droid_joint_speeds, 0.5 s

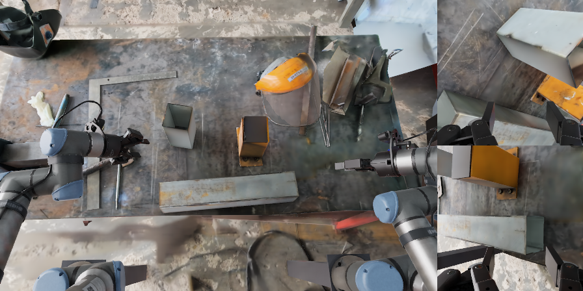R joints -82 -66 -132 -54 128 12, 349 -419 272, 16 64 -75, 8 -76 -64, 56. L joints -84 -79 -125 -55 54 -39, 440 250 236, 21 -58 -79, 58 -58 58, 56. Camera 81 -9 1226, 34 -1 -94, -2 -100 0

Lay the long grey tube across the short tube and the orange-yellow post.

[-0.03, -0.56, -0.31, 0.68, 0.56, -0.06, 0.37, 0.50, 0.19, -0.42, -0.71, -0.49, 1.60, 0.37]
